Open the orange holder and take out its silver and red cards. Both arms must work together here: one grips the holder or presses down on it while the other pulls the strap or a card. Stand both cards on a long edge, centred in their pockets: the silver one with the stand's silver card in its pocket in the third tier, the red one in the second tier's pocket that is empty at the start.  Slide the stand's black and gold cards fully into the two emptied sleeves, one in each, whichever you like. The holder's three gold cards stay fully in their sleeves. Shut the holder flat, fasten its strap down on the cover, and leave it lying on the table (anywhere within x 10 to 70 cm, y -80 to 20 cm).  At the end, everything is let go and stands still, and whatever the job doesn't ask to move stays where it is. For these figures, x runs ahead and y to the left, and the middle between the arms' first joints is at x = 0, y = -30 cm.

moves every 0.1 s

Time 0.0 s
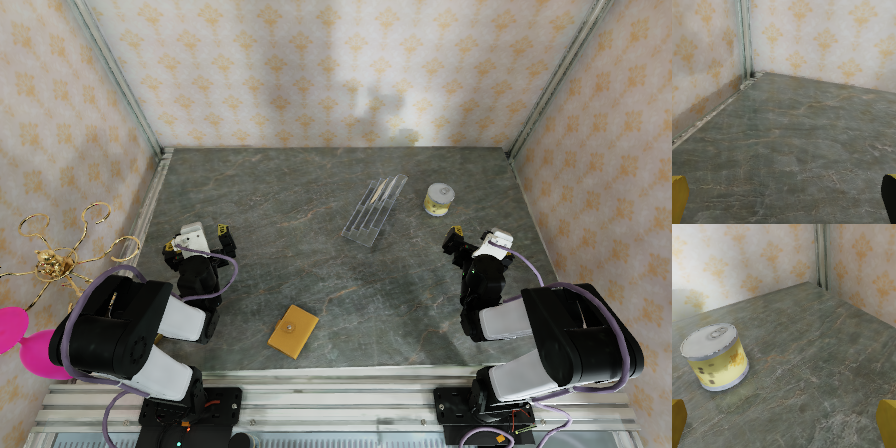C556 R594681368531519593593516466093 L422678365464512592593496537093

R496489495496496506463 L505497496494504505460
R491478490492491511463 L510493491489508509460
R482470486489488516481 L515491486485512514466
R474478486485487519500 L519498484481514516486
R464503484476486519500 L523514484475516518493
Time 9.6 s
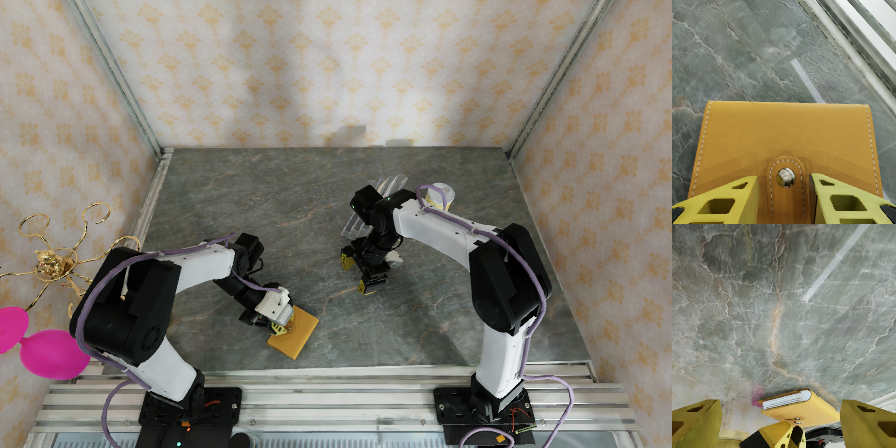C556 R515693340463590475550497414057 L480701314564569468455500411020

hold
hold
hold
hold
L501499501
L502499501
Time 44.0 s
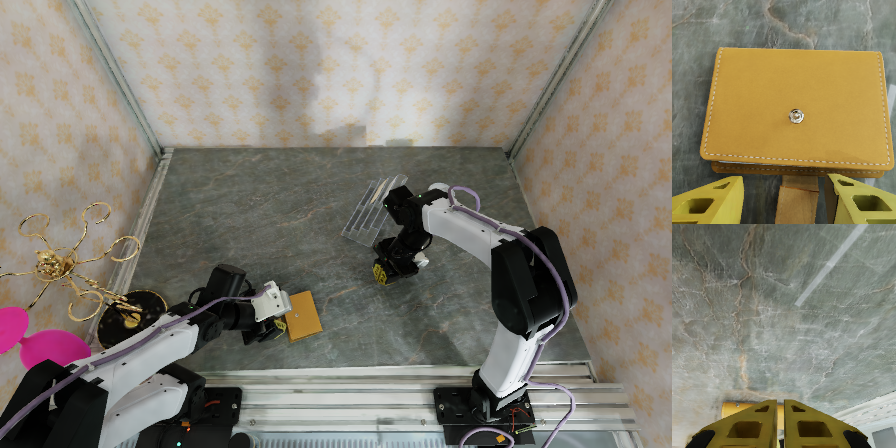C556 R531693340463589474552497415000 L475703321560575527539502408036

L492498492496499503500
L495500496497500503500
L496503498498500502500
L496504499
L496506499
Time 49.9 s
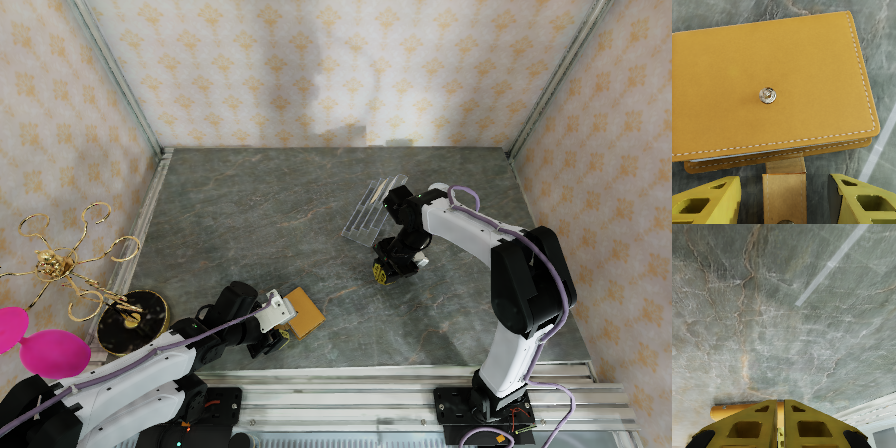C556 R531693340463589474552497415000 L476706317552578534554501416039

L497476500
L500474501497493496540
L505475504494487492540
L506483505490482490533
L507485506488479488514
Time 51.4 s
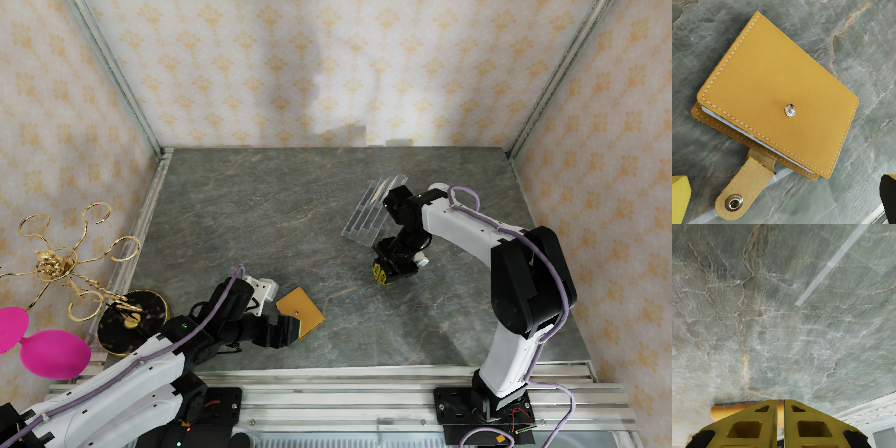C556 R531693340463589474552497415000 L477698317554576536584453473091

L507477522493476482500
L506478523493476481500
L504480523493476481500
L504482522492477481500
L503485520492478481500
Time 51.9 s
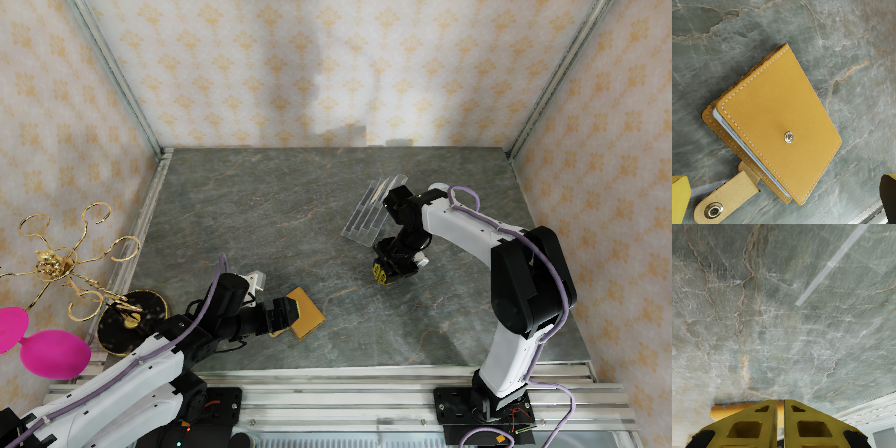C556 R531693340463589474552497415000 L476695322556572541578438503091

L502488519491478481500
L501490517491479481500
L499492516490480482500
L501492514494485486500
L500492514494485486500
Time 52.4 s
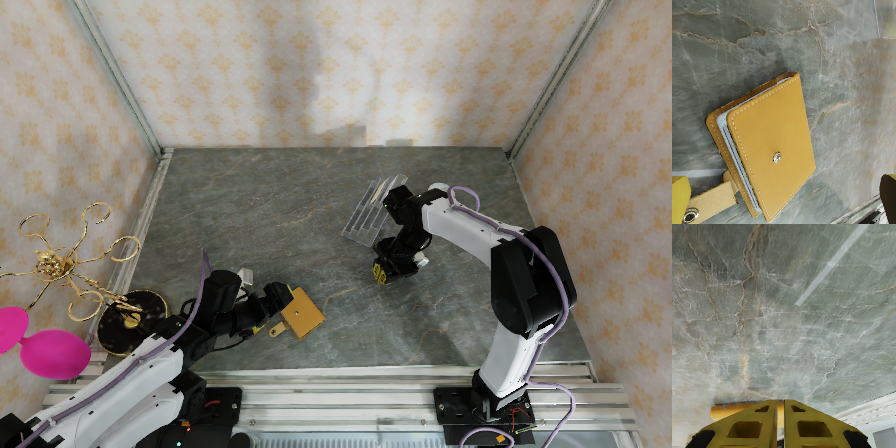C556 R531693340463589474552497415000 L475694325558568545563428529091

L500493513493485485500
L499494512495487487500
L501494511498491491500
L503493509501495494500
L503492509503497495500
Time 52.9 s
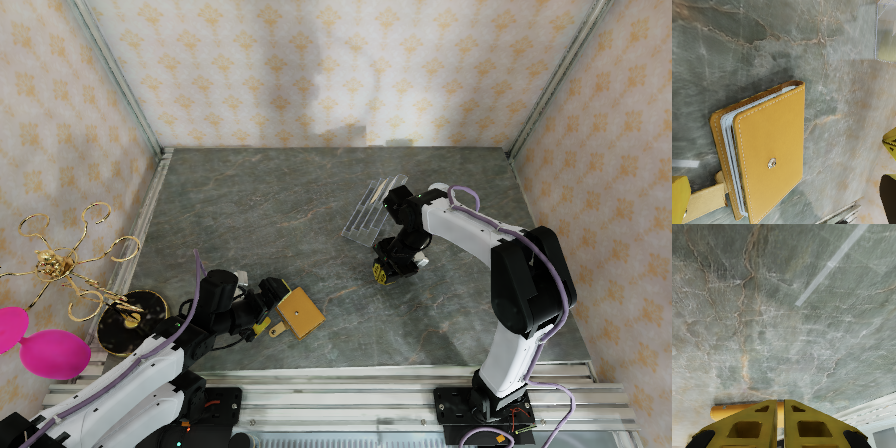C556 R531693340463589474552497415000 L474694326559566546552425542091

L502492508504497496500
L502493508504498497500
L501495507503498498500
L501496506
L500496504
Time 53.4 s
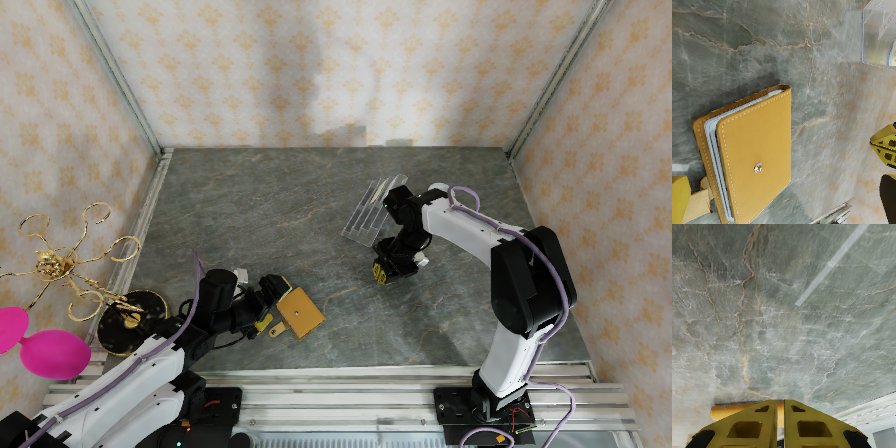C556 R531693340463589474552497415000 L475693328560563549549423541091

L499498502
hold
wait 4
L500504501500498501500
L502507502500497500500
L504508502500496500500
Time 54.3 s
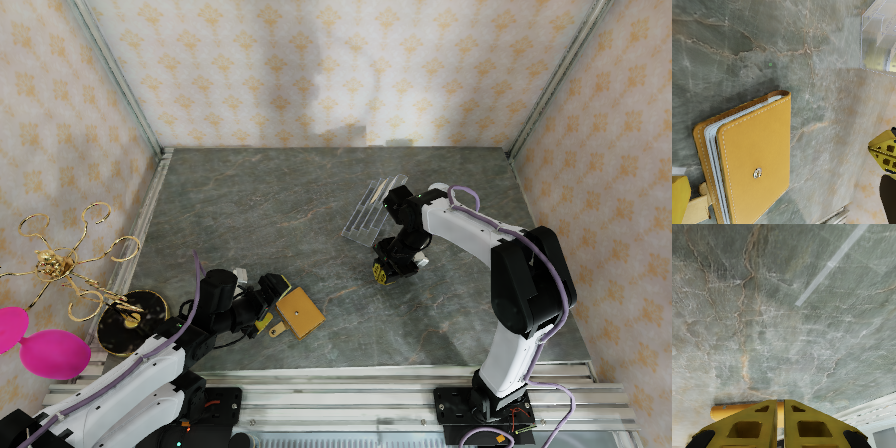C556 R531693340463589474552497415000 L475694329559563550548423542091

L506508502501496500500
L508506505
L510505509
L510500511
L510499509
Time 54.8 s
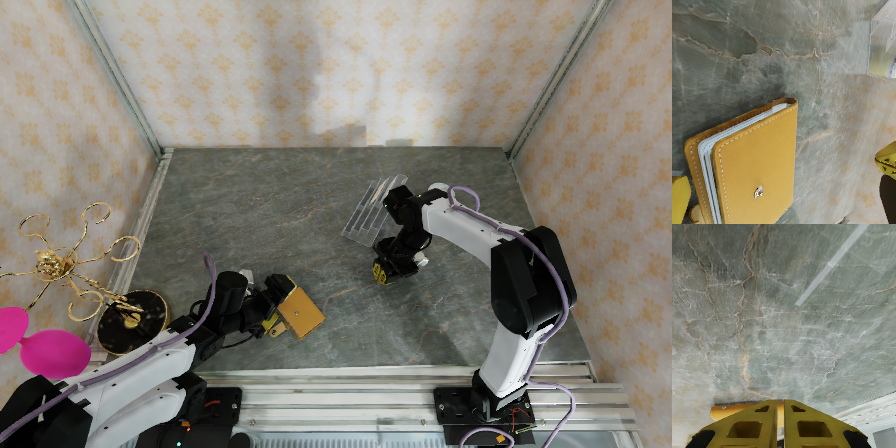C556 R531693340463589474552497415000 L477697331558563552546423543091

L508497507
L507498505
L506495504
L507493504
L507490504
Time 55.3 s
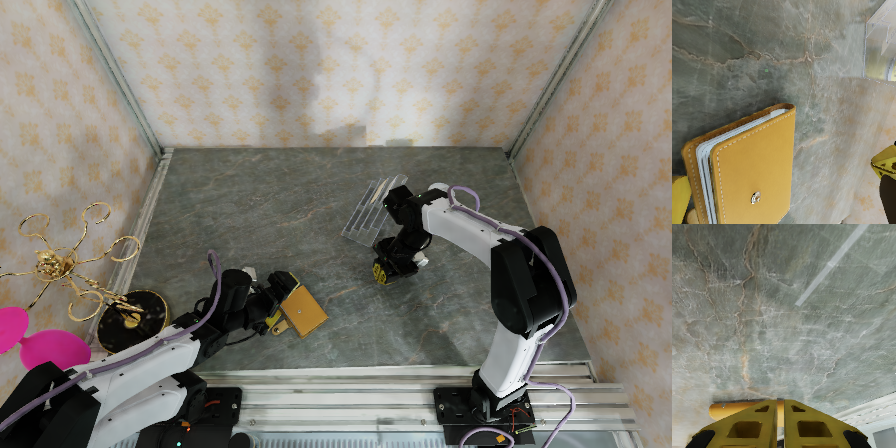C556 R531693340463589474552497415000 L479696332557563552546422543091

L508487504
L509483506
L511480507
L509483505
L507489503
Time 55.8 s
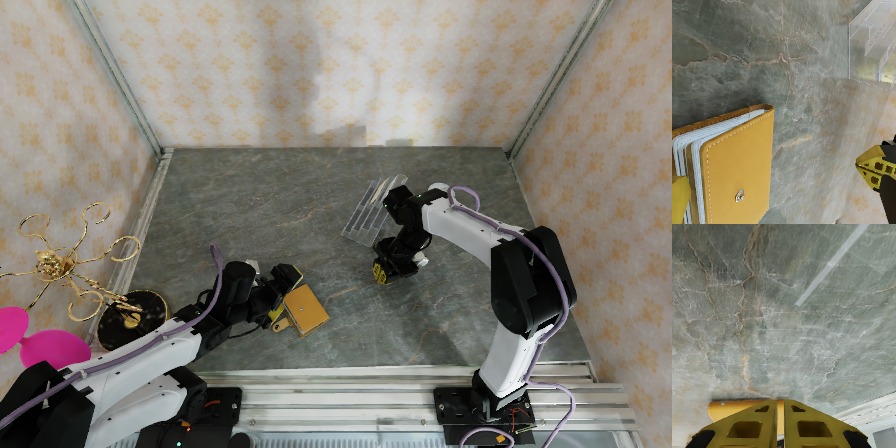C556 R531693340463589474552497415000 L481692334557563553546422543091

L504495500
L504496499
L504495500
L504495500
L503495501
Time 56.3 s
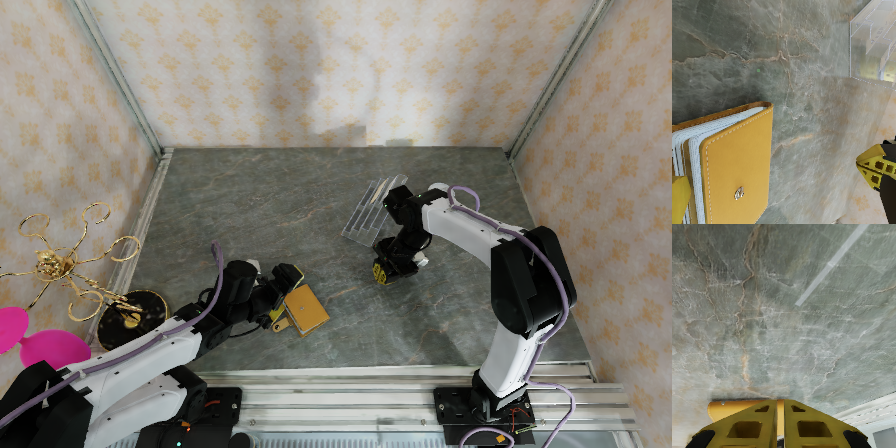C556 R531693340463589474552497415000 L481692334557564552547423543091

L502497501
hold
hold
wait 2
L507493500500505500500
L513487500500510500500
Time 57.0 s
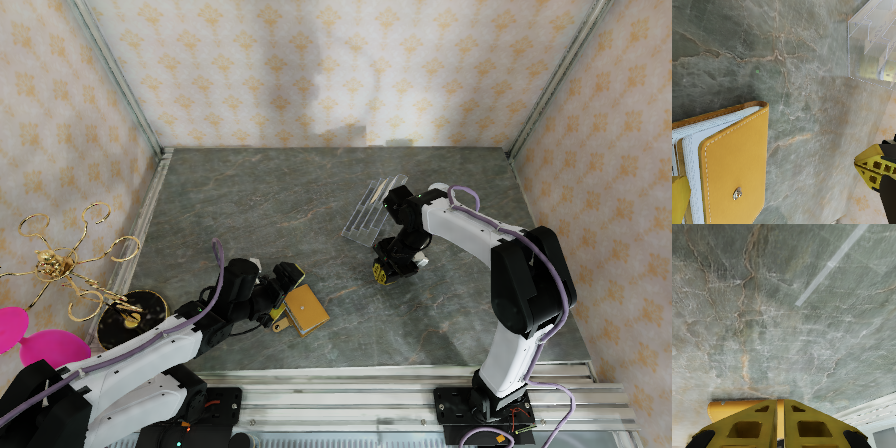C556 R531693340463589474552497415000 L482690335557564551547423543091

L517482504500510500500
L518482504500509500500
L519485505500507500500
L521488505499506500500
L523492508499505500500
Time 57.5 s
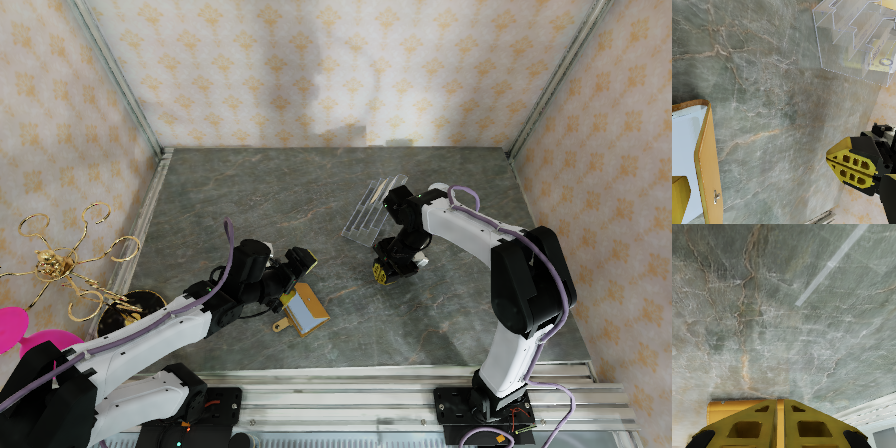C556 R531693340463589474552497415000 L489683340560564548550423540091

L524494511499503500500
L524499513
L524501515
L523503518
L523502520503499498500
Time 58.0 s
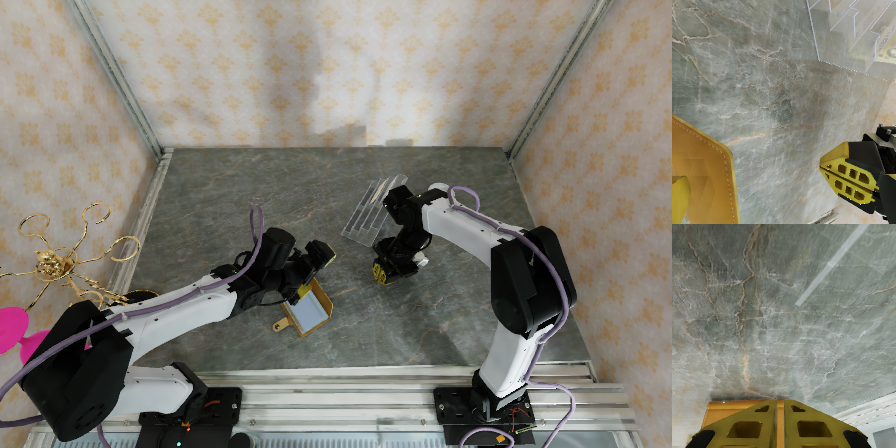C556 R531693340463589474552497415000 L499685344560567543553426542091

L523501521504499497500
L522501520504499497500
L516498516504499496500
L514499515504499496500
L513500513504499497500
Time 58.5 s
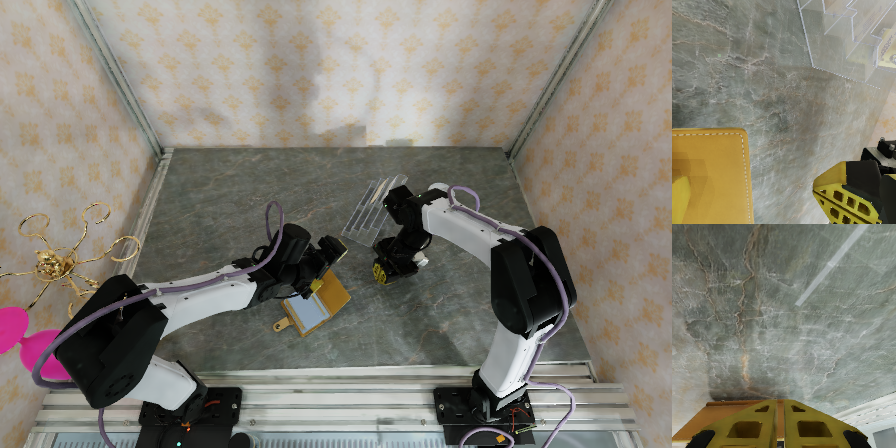C556 R531693340463589474552497415000 L505688349560567544553426542091

L514502513504500497500
L512501511504500497500
L510499511504500497500
L509498510504499497500
L510498510504500497500
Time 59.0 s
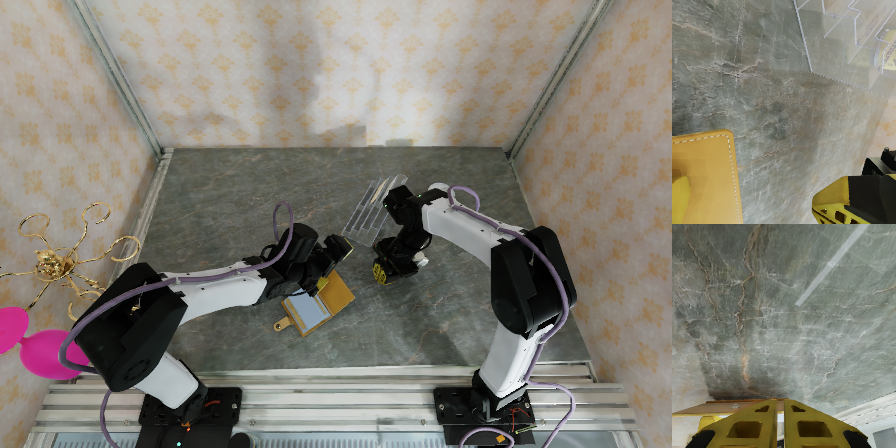C556 R531693340463589474552497415000 L508690351560567544552425541091

L510500509503500497500
L510501510503500498500
L508499508503500498500
L506497506503500498500
L504496505503499497500
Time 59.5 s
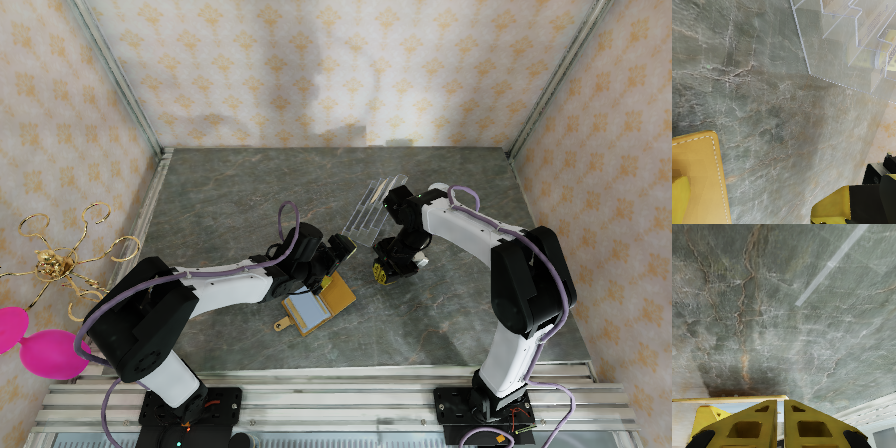C556 R531693340463589474552497415000 L510692353560566544552425541091

L503496505503499497500
L503497505502500498500
L502498504
L502499503
L501499502
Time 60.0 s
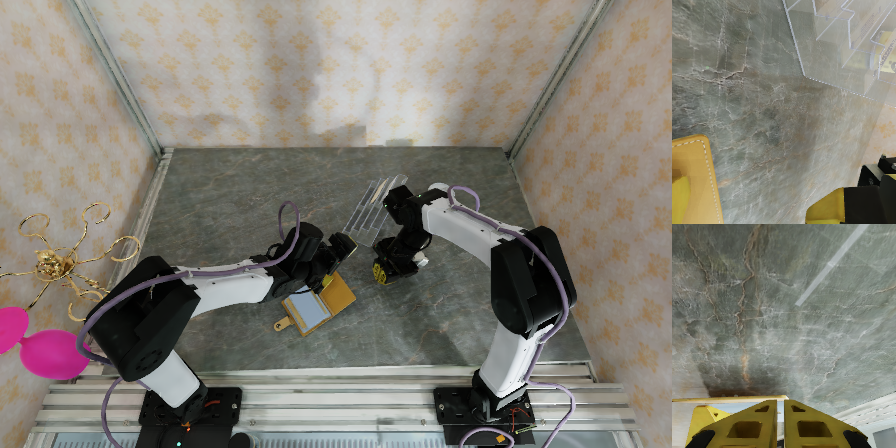C556 R531693340463589474552497415000 L510691354561565546551424540091

L501498502
hold
hold
hold
L492488493496500506500
L485475486491500513500
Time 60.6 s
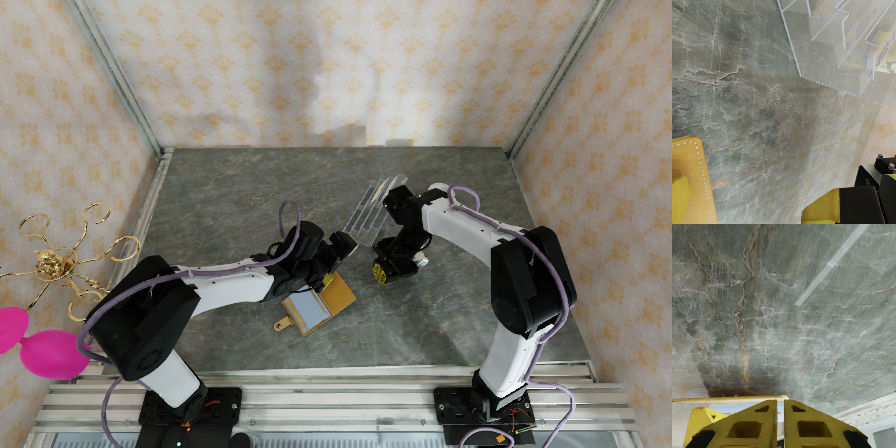C556 R531693340463589474552497415000 L511690354560566545552425541091

L473474477487500518500
L461478467486500521500
L460497465486500520500
L454516461483500523500
L451521460482501525500
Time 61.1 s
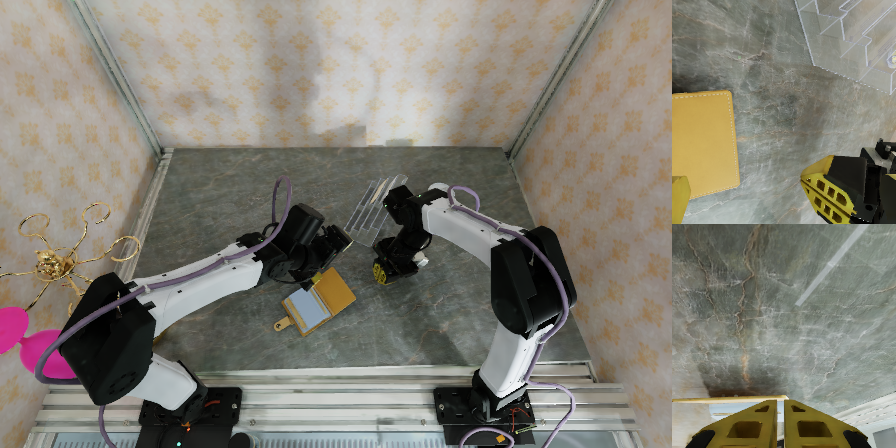C556 R531693340463589474552497415000 L503682348548580536563440550091

L455515465486501521500
L456514467487501520500
L456517468488501519500
L457520470488500519500
L463522475489500517500
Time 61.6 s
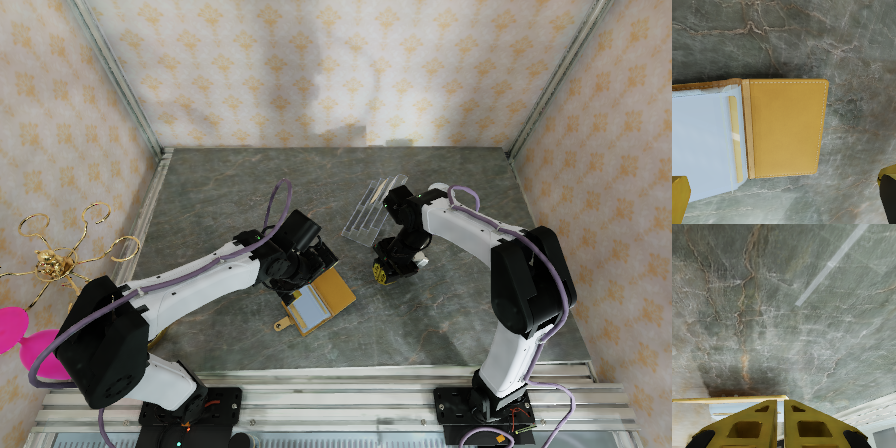C556 R531693340463589474552497415000 L494687339533592523573460555091

L469524479490500516500
L474526482491500514500
L476528483491500514500
L477526483491500513500
L477524483492500512500
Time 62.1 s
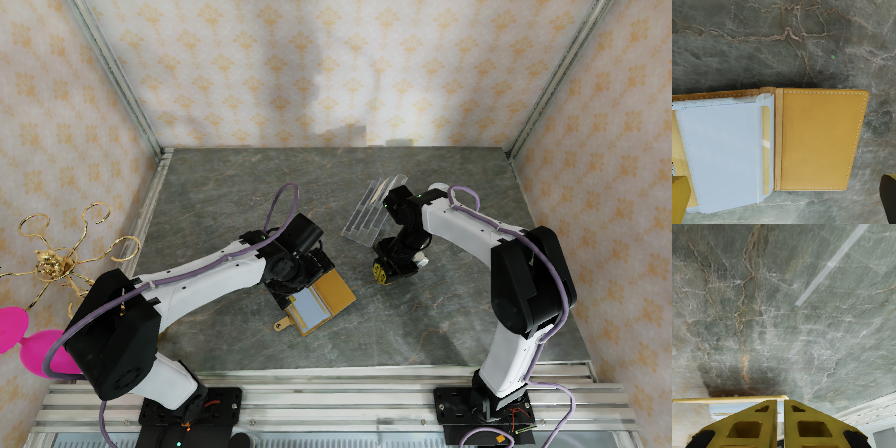C556 R531693340463589474552497415000 L491692338526595519575468558091

L477522483492500512500
L478522482492501512500
L477523481491501512500
L477522482492500511500
L478518483492500510500
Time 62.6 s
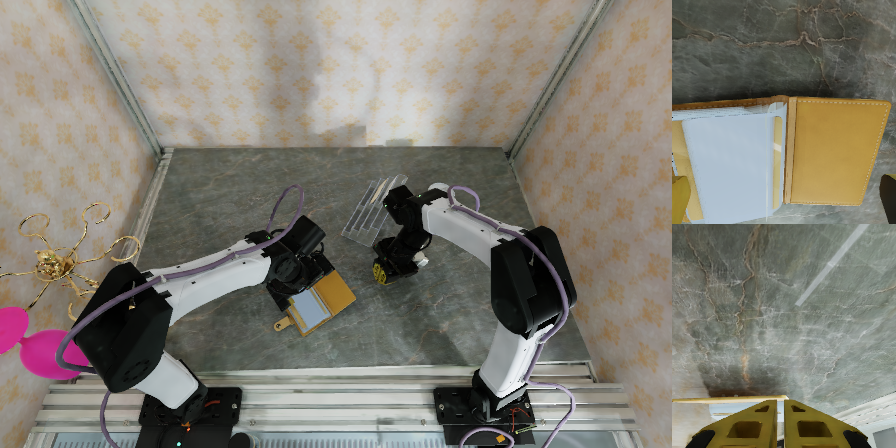C556 R531693340463589474552497415000 L490695338523596517576472558091

L479516483493500510500
L479515482493501509500
L480513483494501509500
L480513483494500509500
L480513483493500509500
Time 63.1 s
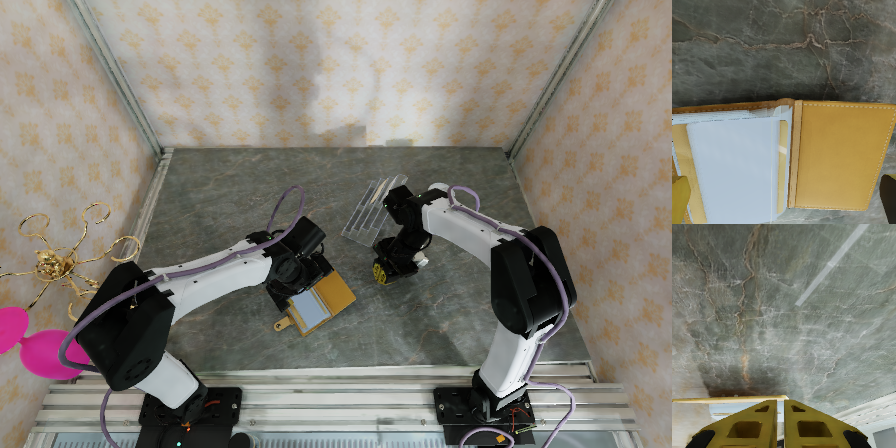C556 R531693340463589474552497415000 L489696337521596516577474559091

L482512484494500508500
L486509487495501506500
L491505491497501504500
L495501496
L498500499
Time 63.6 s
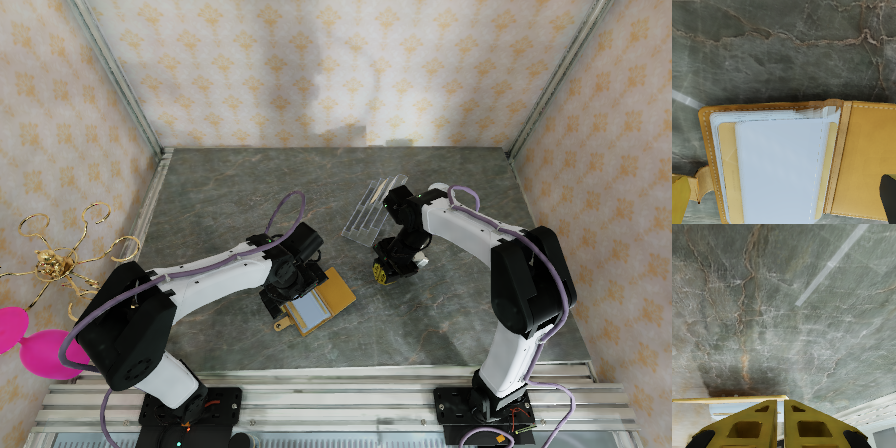C556 R531693340463589474552497415000 L485699333515598511578482559091

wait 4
L501499500
L501498500
L501498501
L501498501
L502498501
L502498501
L501498501
L501498501
L501498501
L501498501
R492488497 L501498501
R483476494500498500500 L501498501
R478467492 L501498501
R471469483499497501500 L501498501
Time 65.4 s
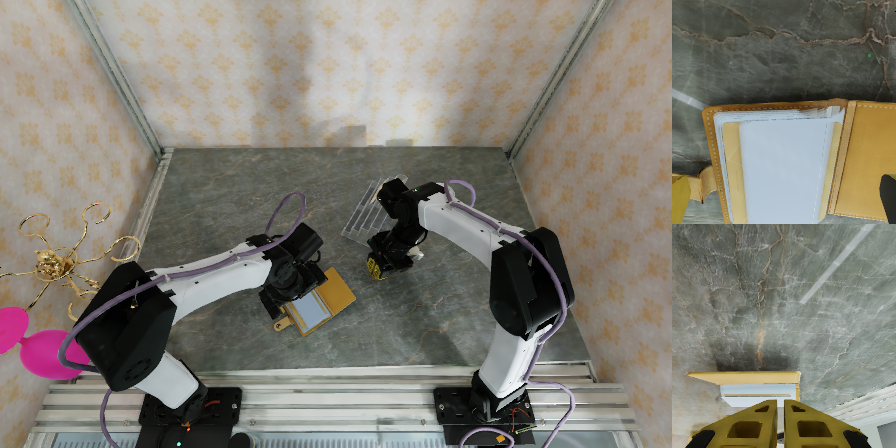C556 R526688341462589476554500416000 L485699333514598511579482559091

R469475475496497500500 L501499501
R470479472496498500500
R469492474496499501500
R471508475497499501500
R475515480497499502500
